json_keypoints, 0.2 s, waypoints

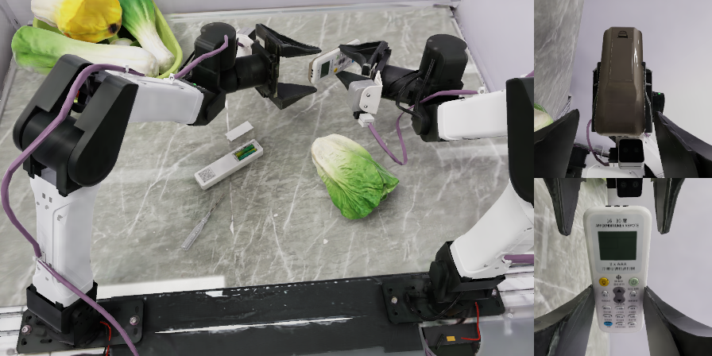R 410 -173 167, 47 87 -12, 30 -3 95, 49. L 397 -110 169, 34 -93 -15, 30 -5 95, 78. Camera -130 9 715, 48 -4 -87, -8 -100 0
{"right": {"points": [353.5, -278.0, 181.1, 399.5, -171.9, 134.1, 420.5, -174.3, 199.7]}, "left": {"points": [356.4, 1.0, 187.4, 411.7, -112.8, 215.2, 382.0, -108.1, 122.4]}}

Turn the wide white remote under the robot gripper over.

{"right": {"points": [352.7, -278.4, 180.5, 401.4, -172.9, 139.6, 418.5, -174.9, 192.2]}, "left": {"points": [356.1, 0.0, 188.8, 405.1, -112.7, 199.7, 388.7, -110.5, 144.8]}}
